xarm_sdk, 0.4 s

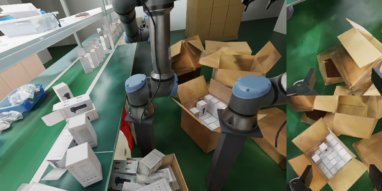R 376 -311 1176, 51 1 -86, 0 -100 -1, 88. L 604 273 1007, 74 13 -65, 63 -47 62, 87. Camera -566 5 1314, 76 29 -59, 26 -96 -13
right.set_servo_cartesian([376.5, -311.2, 1175.9, -179.5, -30.5, -0.4])
right.set_gripper_position(850)
left.set_servo_cartesian([603.8, 272.8, 1006.7, 136.6, -25.7, 75.5])
left.set_gripper_position(844)

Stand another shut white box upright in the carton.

left.set_servo_cartesian([595.2, 325.0, 999.3, 138.8, -27.6, 75.5])
left.set_gripper_position(850)
